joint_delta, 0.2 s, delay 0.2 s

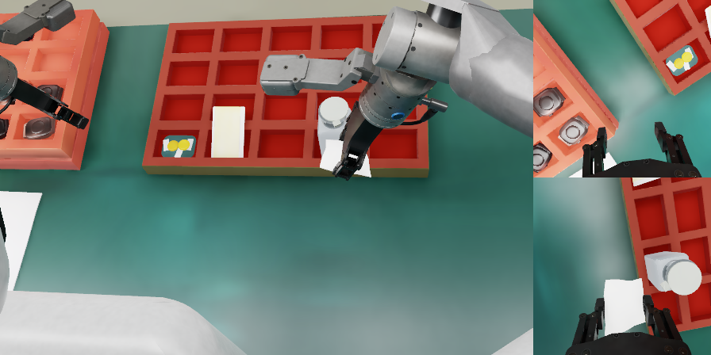R joints 81 55 -102 -101 38 41 44, 392 -153 146, 4 33 -94, 99 -14 -1, 45. L joints -92 56 112 -94 -104 54 13, 458 267 142, 22 -13 -97, -49 -87 0, 59. Camera 19 -203 874, 41 19 -89, 9 -98 -16

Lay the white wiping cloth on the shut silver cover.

R565415527609604592481493 L500500500500500500500501
